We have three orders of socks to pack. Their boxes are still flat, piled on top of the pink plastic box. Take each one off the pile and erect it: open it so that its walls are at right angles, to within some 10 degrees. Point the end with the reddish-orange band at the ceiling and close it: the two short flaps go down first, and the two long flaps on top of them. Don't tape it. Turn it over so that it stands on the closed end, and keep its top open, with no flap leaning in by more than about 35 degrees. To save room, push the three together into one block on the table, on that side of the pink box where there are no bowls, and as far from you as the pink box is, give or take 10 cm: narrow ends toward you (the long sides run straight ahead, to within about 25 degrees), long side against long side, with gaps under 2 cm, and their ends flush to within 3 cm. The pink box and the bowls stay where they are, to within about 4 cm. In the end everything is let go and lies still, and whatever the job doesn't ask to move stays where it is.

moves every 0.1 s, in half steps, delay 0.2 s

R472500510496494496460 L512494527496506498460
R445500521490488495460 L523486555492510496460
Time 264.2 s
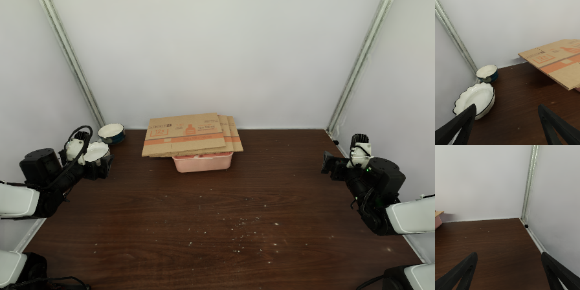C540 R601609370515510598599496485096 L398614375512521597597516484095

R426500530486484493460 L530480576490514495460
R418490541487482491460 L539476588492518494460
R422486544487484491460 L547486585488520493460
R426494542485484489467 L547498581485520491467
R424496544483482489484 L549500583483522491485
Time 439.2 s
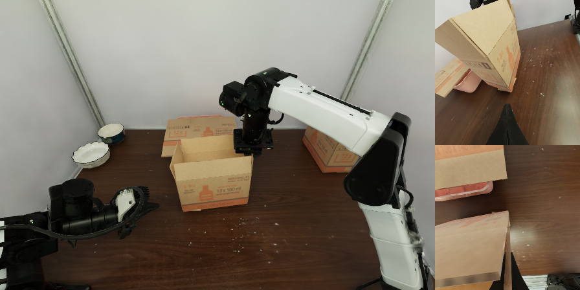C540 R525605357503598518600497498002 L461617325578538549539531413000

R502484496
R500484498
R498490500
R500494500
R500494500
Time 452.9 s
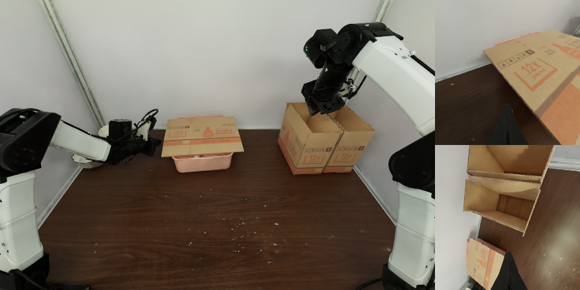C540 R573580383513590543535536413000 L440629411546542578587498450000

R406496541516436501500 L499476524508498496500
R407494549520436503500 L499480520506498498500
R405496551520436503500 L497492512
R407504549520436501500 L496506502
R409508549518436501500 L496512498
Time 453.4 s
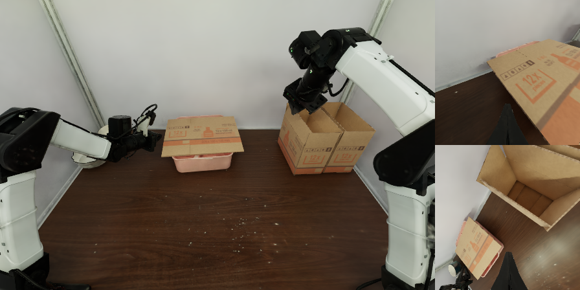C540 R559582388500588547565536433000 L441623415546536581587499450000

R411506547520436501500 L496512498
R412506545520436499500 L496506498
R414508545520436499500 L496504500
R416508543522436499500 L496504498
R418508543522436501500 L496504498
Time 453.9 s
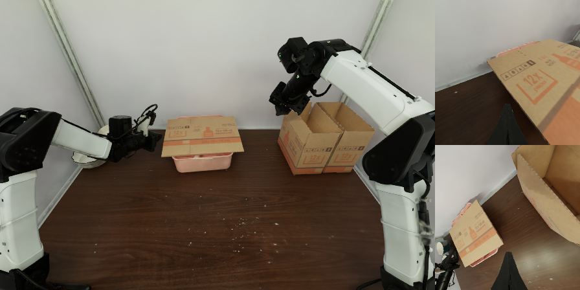C540 R550587394490587548583534456000 L441625415546537581587499451000

R422502542524438501500 L498504498
R424508540524438501500
R426514540524436499500
R428514540524436499500
R432516538524436499500
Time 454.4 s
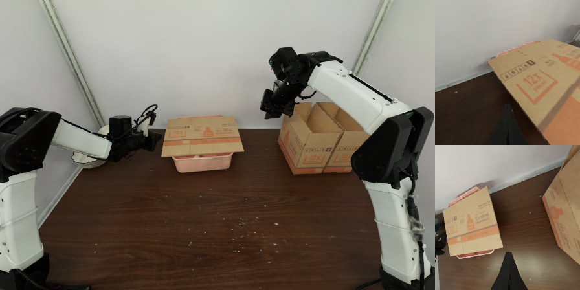C540 R542594400480586547594530486000 L441625415546537581587499451000

R436520538524436499500
R440514537526436501500
R444510539528436502500
R446510537530436504500
R452516539532436504500
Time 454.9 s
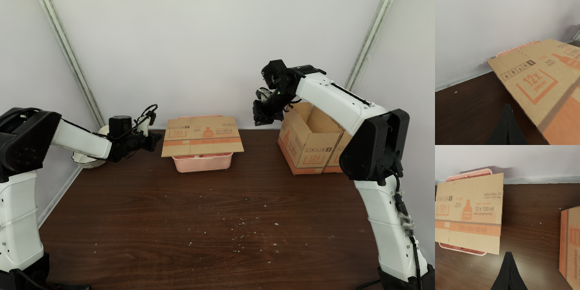C540 R535604404471586542595523520000 L441625415546537581587499451000

R458520538532438504500
R462532536532438504500
R462540536534438506500
R464546532534438506500
R466542534537438508500
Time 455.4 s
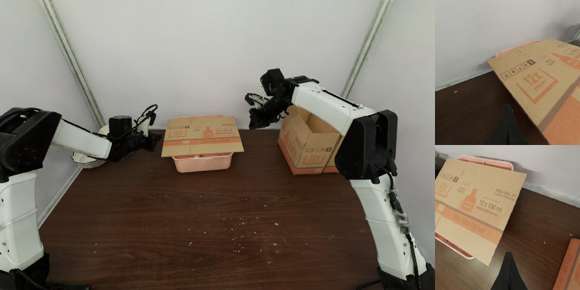C540 R532612408461583540584515552000 L441625415546538580587499451000

R468538536541440510500
R470532532541442510500
R471520526535452512500
R469510526527466513500
R469502526521476515500
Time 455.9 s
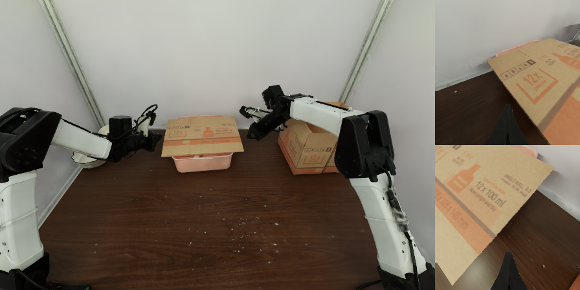C540 R532626411452579537565505575000 L441625415546538580587499451000

R469502522515484515500
R473502520513486515500
R475500517511490513500
R477496517511490513500
R479496517509492514500
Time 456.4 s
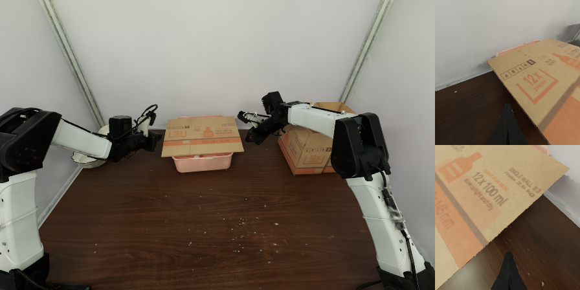C540 R531631414448577537558501581000 L441625415546538580587499451000

R479498517509492514500
R479494517509492514500
R479484515511492515500
R477476513511492515500
R477472513511492515500
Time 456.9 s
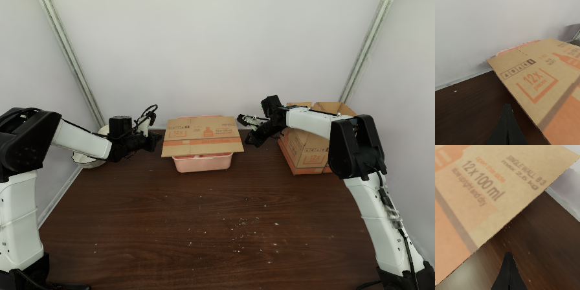C540 R531635415448578536558501581000 L441625414546538580587499451000

R478474509509492514500
R478474509509492514500
R480476507509492514500
R484482507507494510500
R490488503504496506500
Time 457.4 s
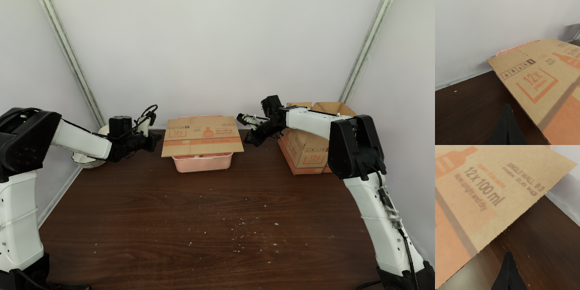C540 R530634416445575537557501582000 L441625414546538580587499451000

R496494500
hold
hold
hold
hold
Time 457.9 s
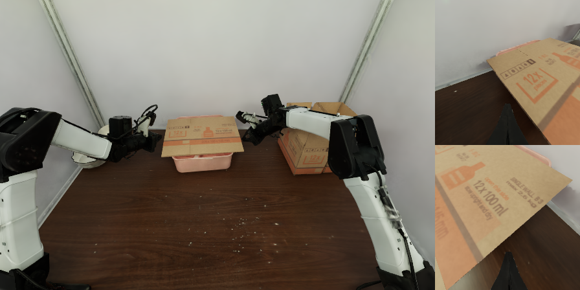C540 R528632417442572538555501584000 L441625414546538580587499451000

L496496502
L494492502
L494494502
L496492502
L500492502
L502492502
L502490502
L500490502
L500490502
L502490502
L502490502
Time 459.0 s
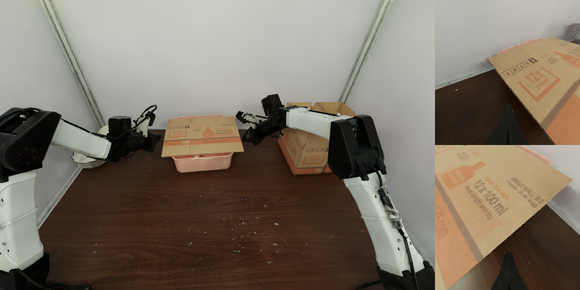C540 R528632417442572538555501584000 L440626414546539580587498451000

L502488502
L500488502
L500490502
L502490502
L502490502
L502490502
L500490502
L500490502
L502490502
L502490502
L502492502
L500494502
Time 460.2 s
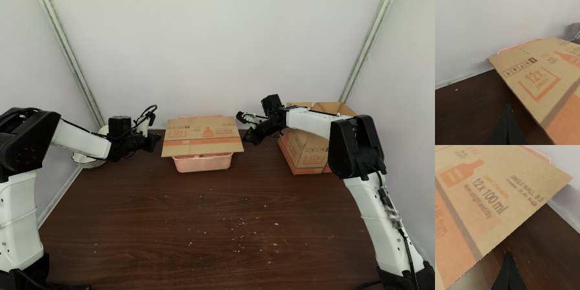C540 R528632417442572538555501583000 L440626414546539580587499451000

L500496502
hold
hold
hold
hold
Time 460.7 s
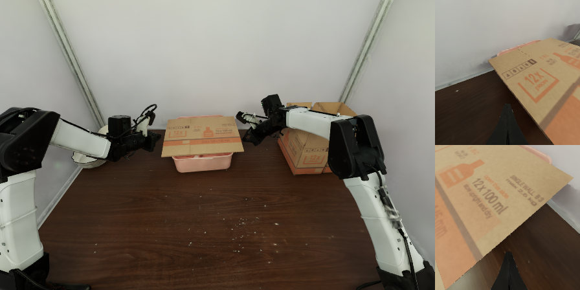C540 R528632417442572538555501583000 L440625415546538580587499451000

hold
R496492498 L510500497
R490486495500502500500 L520500495500504500500
R492488494 L526500493
R492486496 L531498490500506500500
R496486496 L537500488500508500500
R496486496 L539500486500508500500
R494486496 L533500488500506500500
R494486496 L531498488
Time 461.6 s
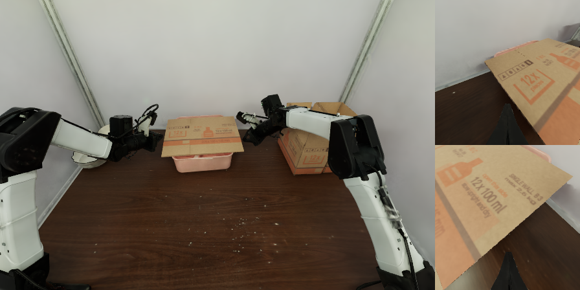C540 R528633417443573538556500583000 L442624414547538580586499449000

R494486496 L529500488500506500500
R494486496 L531500488500506500500
R494486496 L527502488
R496488496 L524502491
R496494498 L520502493
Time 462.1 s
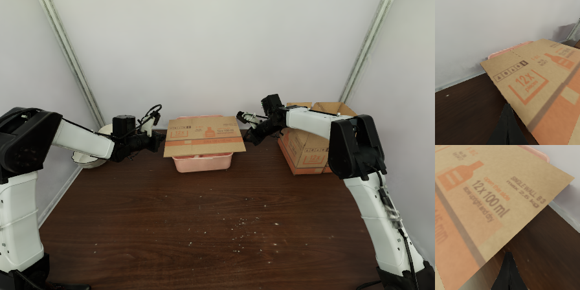C540 R528632417443573538557501582000 L446624413549537579585499447000

L516502493
R502506500 L516504493
R502508500 L516502493
R502506500 L514502495
R500506500 L512504495
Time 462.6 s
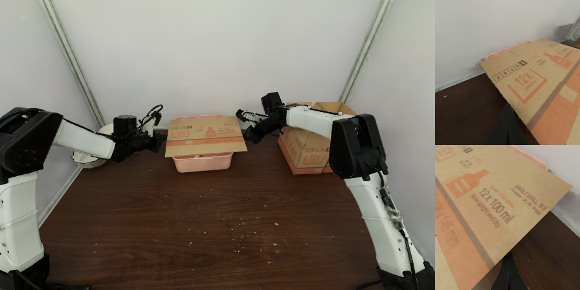C540 R528630416443572539557500582000 L447624412550537578585499447000

R500506500 L510504495
R500504500 L510504495
R500504500 L508504496
R500504500 L508504496
R498504500 L506504496
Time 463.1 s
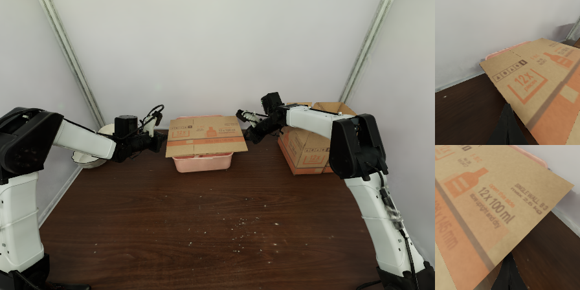C540 R528630416443573539557500582000 L447624412549537579585500447000

R498504498 L504504498
R498504498 L502504498
R498504498 L502504498
R498504498 L502504498
R496504498 L502504498
R498504498 L502504498
R498504498 L502504498
R498504498
R498504498 L502504498
R498504498 L502504498
R498504498 L500504498
R498504498
R498504498
R492482498
R488460497500496502500
R475434489496508496500
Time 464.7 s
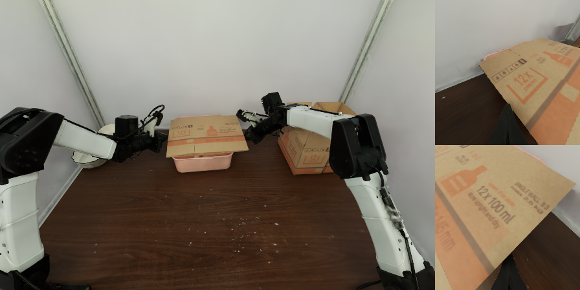C540 R528630417443573539557500582000 L448624412550537578584500446000

R465412484494520492500 L498504500
R457420480494530492500 L496504500
R454442475494536494500 L496504500
R462462472494540494500 L494504502
R477454481498544496500 L494504502
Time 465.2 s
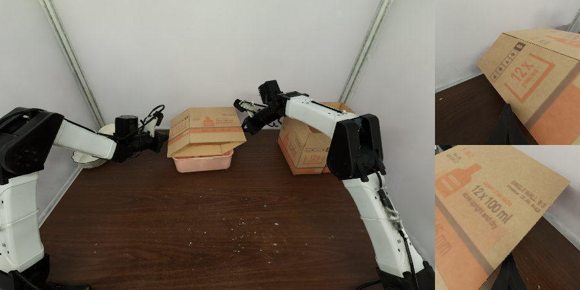C540 R523619416446573542562500579000 L449623412552537577583499445000

R481442489504546498500 L492498502506496496500
R482438493508544500500 L490492503514496493500
R480444495510542499500 L490488505517496489500
R488452501510534499500 L490486507517496489500
R492458504512528499500 L491474511521502485500
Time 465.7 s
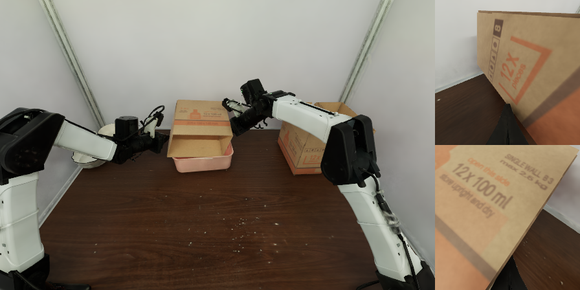C540 R512615410453575547573503568000 L450623411553535577583499444000

R499456510514522501500 L489472511523506483500
R501456514514520501500 L486472509525510483500
R505456514514516501500 L482478509519506487500
R503460512514514501500 L482484509515502489500
R501460510514512501500 L480486509512498491500
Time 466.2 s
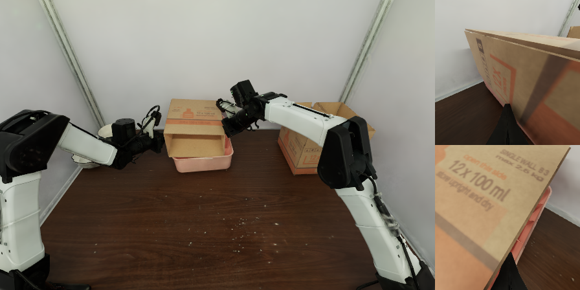C540 R507615407457575550578503563000 L451619411559521578580498440000

R499462510514512501500 L478494509510496493500
R494462508514512501500 L478500507508496494500
R492462506514512501500 L478500507506496496500
R494462506514510501500 L480502507504496496500
R498462508512510501500 L482502507504496498500
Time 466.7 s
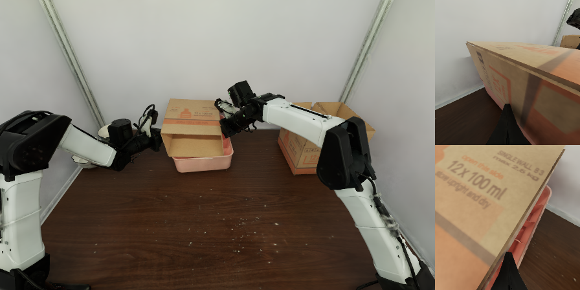C540 R505615407458574553579502561000 L450616411561514578579499438000

R501462510512508503500 L486504505
R503462510512508503500 L486504505
R503462510512508503500 L486506505
R502462508512508501500 L488504505
R502462508510508501500 L490504505
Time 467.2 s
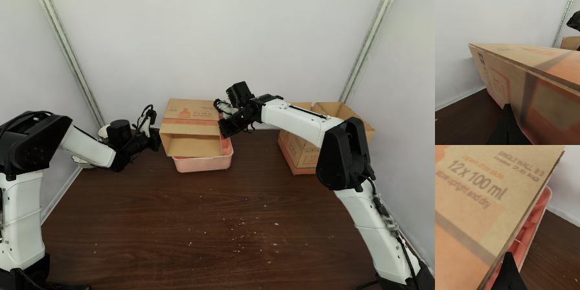C540 R504615407458573554580501560000 L450616411561512578579499439000

R504468508508506502500 L492506502
R509480510506506500500 L494506502
R509490510 L496506502
R508500508 L496504502
R506502504 L496502502
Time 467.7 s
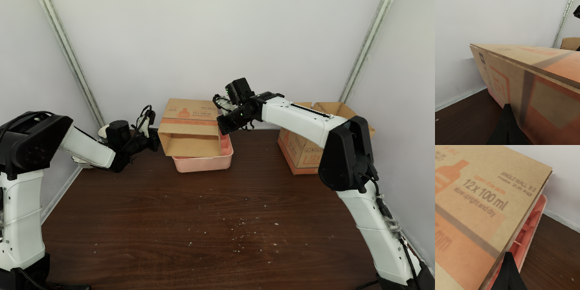C540 R503610407458570558581500559000 L449616412561511578579499439000

R504502504 L496502502
R504502502
R504502502
R504502502
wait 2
R500504498
R500506498
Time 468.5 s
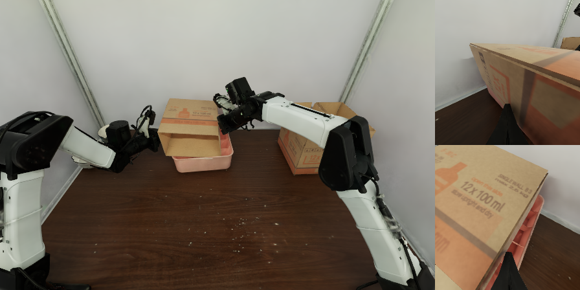C540 R504609408459570559582499558000 L449616412561511578579499439000

R500508498
R500506498
R500506498
R498506498
R500506500
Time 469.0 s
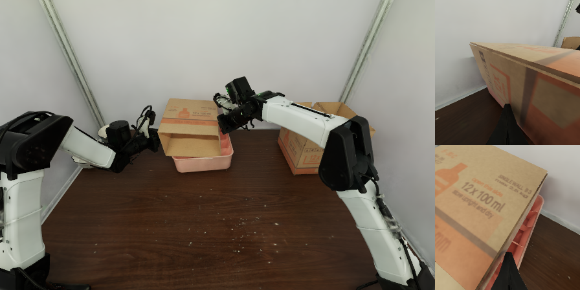C540 R504609408459570559582499558000 L449616412561512579579499439000

R500506500
R500506500 L479482491
R498506498 L457466482
R506506500 L449454457
R514506501 L454430436
R518506501 L474418429510506497500
R539506490494498496500 L491426420510506497500
R559498483492496494500 L493448414508504500500
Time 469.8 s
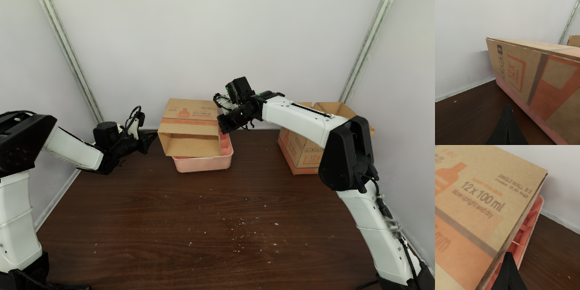C540 R504610407459570558582499558000 L439615406557516581582497443000

R573484476492494494500 L491464406504500500500
R559476477496494496500 L492468430
R540474468502490504500 L499468452508486498500
R522482457506484508500 L504476468508470496500
R517486451511480511500 L508486465506458492500
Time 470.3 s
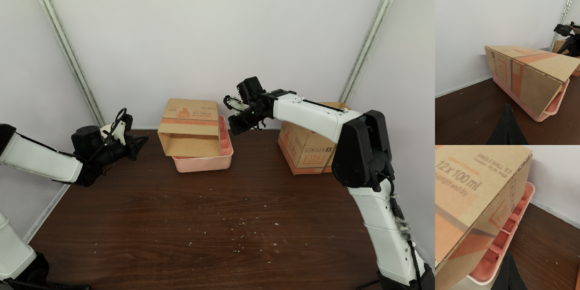C540 R516610406463574556582499557000 L436608391556514581582498443000

R510472457519478517500 L508476467510450491500
R506458464525478523500 L497462476515444489500
R508452467527478524500 L487456479517438487500
R510452469527478524500 L481458477515436487500
R508456469527478522500 L479462475515436485500
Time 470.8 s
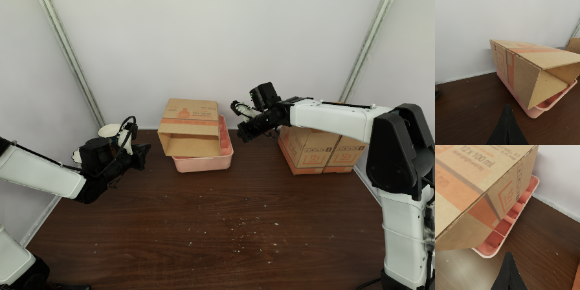C540 R520610396455571553577501564000 L440612384539517591592497461000

R508460465527478522500 L476462473515436485500
R508464463525476521500 L476464471515434485500
R506470464523478519500 L495474482511450487540
R504474470519480517500 L512484495509464489540
R501480474517482515500 L525486509508478492540
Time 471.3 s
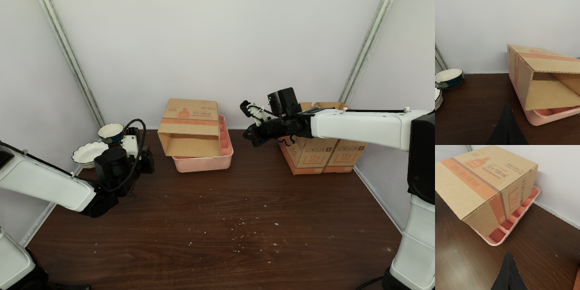C540 R524606389442560556570501571000 L441610378508512599600495492004

R497486480513486511500 L523480513510486491512
R499490482511488509500 L525476509510492491507
R501492482508490508500 L527478509510496491500
R503494480508490508500 L533480508508498494500
R505494482506492508500 L535480508508500494500
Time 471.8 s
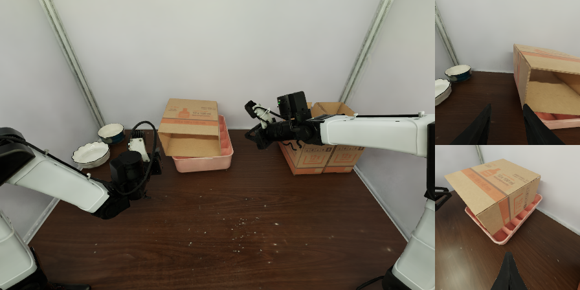C540 R525604386435553555565501576000 L443612378497511599600495504049

R503496482506492506500 L532478506508500494500
R503496484506492506500 L530480506508500494500
R503498482506492506500 L530482506508500494500
R503498484506492506500 L528482506508500494500
R503498488506492504500 L524480505508500492500
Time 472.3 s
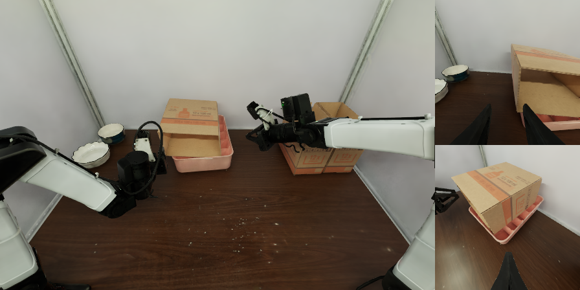C540 R526603384433550555564501577000 L447612379496511599600495504049

R501498490504494504500 L518478503508500492500
R499498490504494504500 L516476503508500492500
R499498490504494504500 L516476503508500494500
R501500490504496504500 L516476503508500494500
R502500492 L514480501506502494500
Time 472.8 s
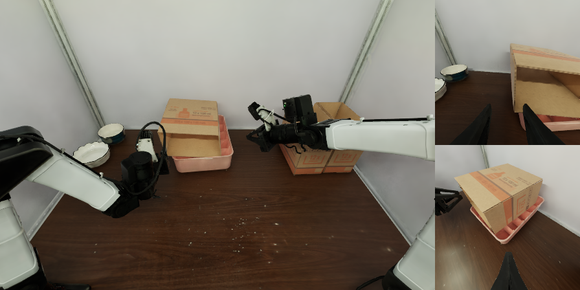C540 R526603383432549554563501578000 L448613379496510599600494505049

R500498496 L508488500
hold
hold
hold
hold
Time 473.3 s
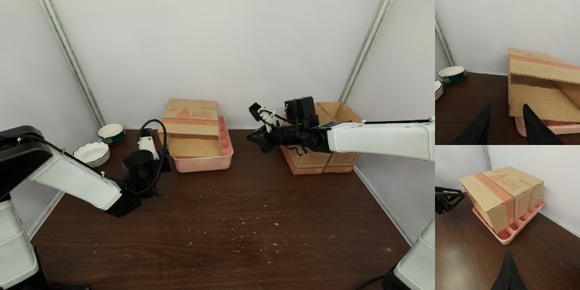C540 R526603382430547554561500579000 L450610379496508600600492504049

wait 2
L501488524510500505500
L501480548523500509500
L498480568531500510471
L492488577535498510471
L490484577535500508481
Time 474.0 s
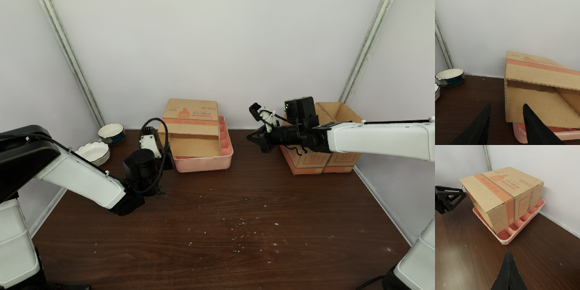C540 R526603382430547554561500579000 L452609382496503600600491504045

L496476572536502506500
L498474566530504504489
L497478558522504505489
L496486544512504505492
L498492536506504508500
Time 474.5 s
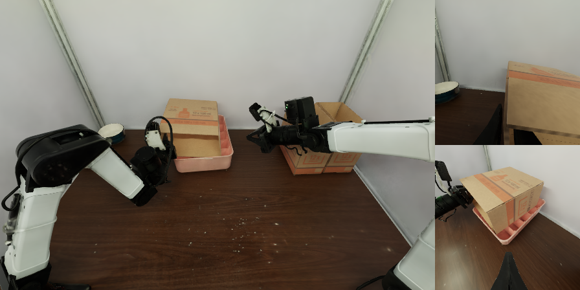C540 R526603382430547554561500579000 L450608397493486599599492506014

L499502522502504508490
L501510514500504508491
L499516510499504510500
L498514508498502508500
L498514508498502508500
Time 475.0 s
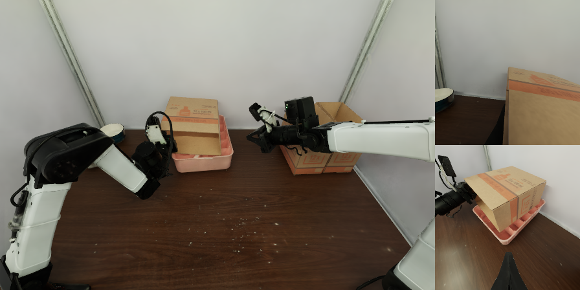C540 R526603382430547554561500579000 L450605402493480598599491505002

L498514508498502508500
L498466498496502508499
L499418488496502506499
L497420488496500506499
L493430486
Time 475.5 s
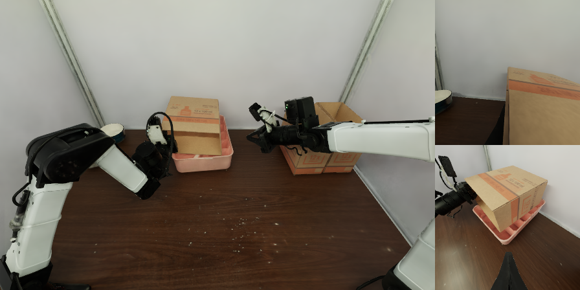C540 R526603382430547554561500579000 L451605402495480598600493504002

L491466488
L496498492
L496500492
L496494492
L494490492
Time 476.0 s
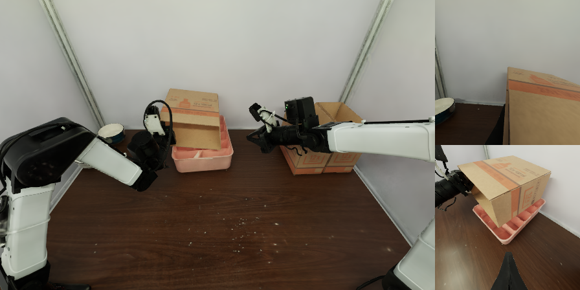C540 R526603382430547554561501579000 L451596402495481598600495504002

L496484492
L496480494
L498482496504500496499
L498490498
hold
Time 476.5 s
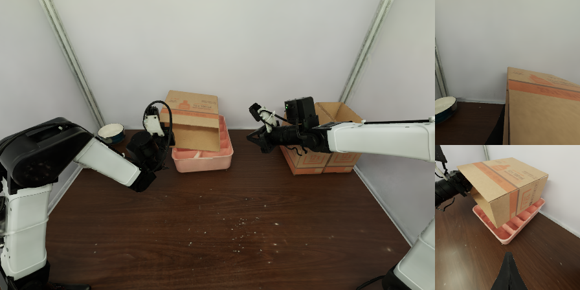C540 R526603382430547554561501579000 L450596401495482598600496504002

hold
hold
R523496481 L517488479500502496499
R544492459 L534474460500504492499
R563486442 L549460443497504490499
R549478453 L545460449499504490499
